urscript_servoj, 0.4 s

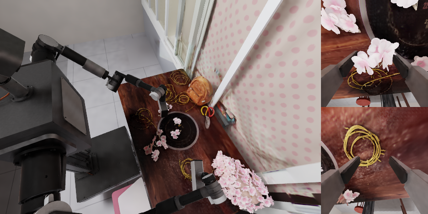R joints 131 -66 -92 -80 29 119 26, 517 -444 84, 4 10 -99, -41 -90 -11, 51. L joints -132 -107 148 -64 -27 100 -48, 527 18 65, -1 -1 -100, -21 -98 1, 59. Camera 315 -433 971, 21 48 -85, 92 -40 0
servoj([2.2934, -1.1515, -1.6115, -1.3941, 0.5135, 2.0758, 0.4511]) # right
rq_move(96) # right
servoj([-2.2967, -1.8743, 2.5808, -1.1220, -0.4775, 1.7488, -0.8462]) # left
rq_move(71) # left

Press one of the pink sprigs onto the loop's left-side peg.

servoj([2.2934, -1.1512, -1.6111, -1.3948, 0.5137, 2.0761, 0.4524]) # right
rq_move(94) # right
servoj([-2.2905, -1.8658, 2.5879, -1.1429, -0.4761, 1.7546, -0.8806]) # left
rq_move(107) # left
